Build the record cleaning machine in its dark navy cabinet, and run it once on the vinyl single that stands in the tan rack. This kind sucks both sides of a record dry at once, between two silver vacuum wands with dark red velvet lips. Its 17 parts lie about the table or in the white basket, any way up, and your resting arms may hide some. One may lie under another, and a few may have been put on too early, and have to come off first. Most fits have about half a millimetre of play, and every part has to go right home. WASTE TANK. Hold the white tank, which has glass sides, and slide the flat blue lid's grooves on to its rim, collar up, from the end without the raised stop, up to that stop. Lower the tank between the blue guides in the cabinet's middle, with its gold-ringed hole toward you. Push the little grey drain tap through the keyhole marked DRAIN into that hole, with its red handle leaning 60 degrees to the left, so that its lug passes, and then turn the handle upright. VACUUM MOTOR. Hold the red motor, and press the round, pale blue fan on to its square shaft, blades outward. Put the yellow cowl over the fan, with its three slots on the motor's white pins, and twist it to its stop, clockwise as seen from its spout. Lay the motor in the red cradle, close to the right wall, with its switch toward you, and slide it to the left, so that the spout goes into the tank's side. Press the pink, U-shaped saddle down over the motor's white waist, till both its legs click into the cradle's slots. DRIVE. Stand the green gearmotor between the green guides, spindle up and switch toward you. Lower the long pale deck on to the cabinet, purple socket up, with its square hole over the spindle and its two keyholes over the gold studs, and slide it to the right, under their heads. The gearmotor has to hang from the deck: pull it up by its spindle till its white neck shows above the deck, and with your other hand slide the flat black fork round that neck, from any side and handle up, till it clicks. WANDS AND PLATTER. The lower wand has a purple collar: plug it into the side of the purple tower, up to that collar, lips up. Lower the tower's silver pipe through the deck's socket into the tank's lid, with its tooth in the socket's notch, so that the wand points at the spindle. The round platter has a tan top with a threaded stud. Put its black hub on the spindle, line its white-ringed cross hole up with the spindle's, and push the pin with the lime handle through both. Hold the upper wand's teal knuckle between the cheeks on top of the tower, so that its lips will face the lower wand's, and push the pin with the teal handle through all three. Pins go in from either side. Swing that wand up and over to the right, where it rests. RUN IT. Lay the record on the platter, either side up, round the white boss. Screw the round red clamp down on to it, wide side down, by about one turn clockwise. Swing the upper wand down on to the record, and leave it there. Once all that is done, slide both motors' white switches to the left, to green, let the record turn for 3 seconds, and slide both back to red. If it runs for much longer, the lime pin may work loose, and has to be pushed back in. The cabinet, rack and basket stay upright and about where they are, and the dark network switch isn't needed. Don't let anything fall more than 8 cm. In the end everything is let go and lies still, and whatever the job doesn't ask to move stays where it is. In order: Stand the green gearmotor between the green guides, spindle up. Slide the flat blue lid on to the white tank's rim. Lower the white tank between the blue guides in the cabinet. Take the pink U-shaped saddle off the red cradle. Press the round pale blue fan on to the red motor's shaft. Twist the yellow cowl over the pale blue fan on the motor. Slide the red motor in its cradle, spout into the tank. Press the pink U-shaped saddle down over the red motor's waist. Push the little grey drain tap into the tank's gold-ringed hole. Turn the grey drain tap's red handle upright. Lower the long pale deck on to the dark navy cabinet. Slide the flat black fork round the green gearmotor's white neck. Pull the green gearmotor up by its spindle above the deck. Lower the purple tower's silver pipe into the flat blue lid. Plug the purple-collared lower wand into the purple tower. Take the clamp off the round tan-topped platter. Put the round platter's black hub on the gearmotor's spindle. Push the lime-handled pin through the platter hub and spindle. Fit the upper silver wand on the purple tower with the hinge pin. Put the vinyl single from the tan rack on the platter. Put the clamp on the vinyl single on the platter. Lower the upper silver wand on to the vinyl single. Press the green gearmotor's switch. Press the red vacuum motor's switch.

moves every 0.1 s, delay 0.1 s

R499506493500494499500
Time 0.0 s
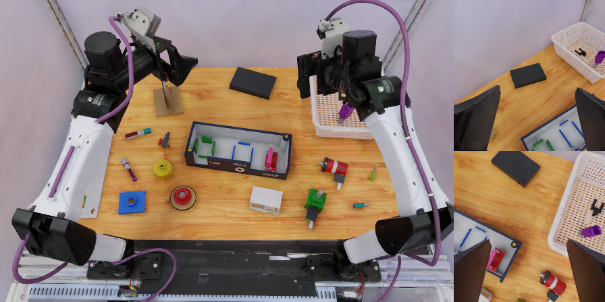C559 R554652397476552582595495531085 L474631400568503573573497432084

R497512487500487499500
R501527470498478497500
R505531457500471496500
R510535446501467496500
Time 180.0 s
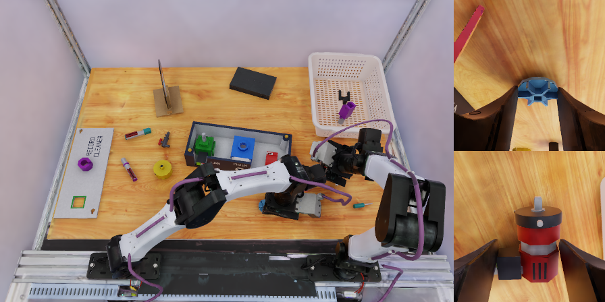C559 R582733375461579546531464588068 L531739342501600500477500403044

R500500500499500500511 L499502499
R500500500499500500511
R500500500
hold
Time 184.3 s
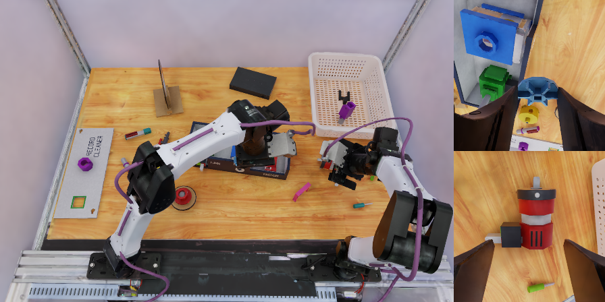C559 R586724370460579546531465588078 L511706367515598514506514401044

L476474537505488492490
L484476527504492493490
L487479524504493494490
L492481521504495494490
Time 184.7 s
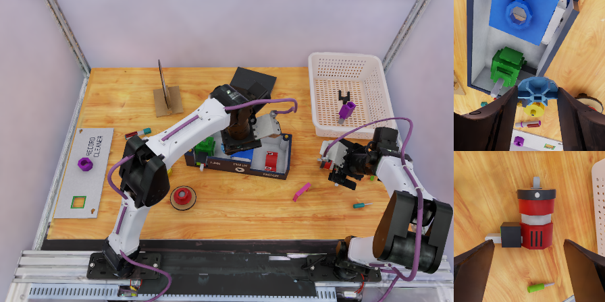C559 R586724370460579546531465588078 L502705377514598517518514403044

L492484521504495494490
L491487520503495495490
L492489519503495495490
L497490516503496495490
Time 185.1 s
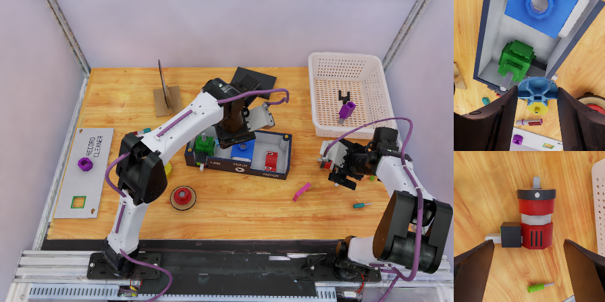C559 R586724370460579546531465588078 L497704382514597519524515404044

L500490514503498495490
L502491513503498495490
L501492514502498495490
L501492515502498495490
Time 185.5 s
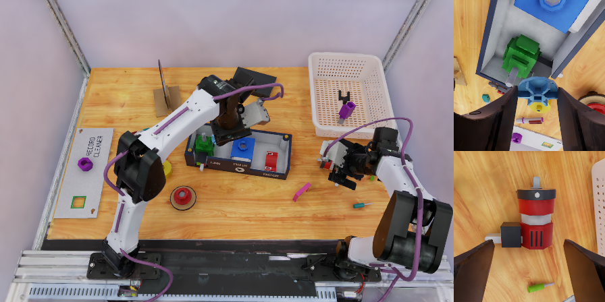C559 R586724370460579546531465588078 L495704384513597519527515405044

L502493515502498496490
L504493511502499496490
L505493508502500496490
L505493505502500496490
